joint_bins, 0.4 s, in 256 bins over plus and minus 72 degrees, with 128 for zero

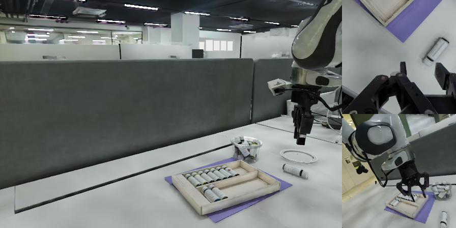R joints -33 14 10 -139 -6 154 125, 466 -194 154, 4 -2 -100, 60 -80 4, 41. Camera 150 503 393, 80 -55 -23, -57 -82 -2

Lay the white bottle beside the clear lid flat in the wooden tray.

132 148 119 145 136 128 155 129
